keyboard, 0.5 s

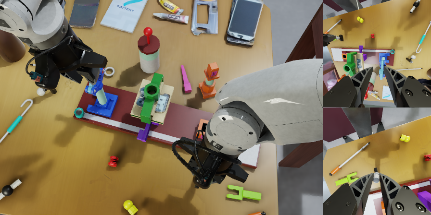R 90 753 173, -18 96 -20, -86 -5 50, 15. L -154 614 335, 18 98 0, -95 17 27, 37. Camera 834, 0 91 41, 100 0 0

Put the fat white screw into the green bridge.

R> a1 r18 w4 i10 q1 j17 x15 L> d34 f13 s29 i1 l19 x11
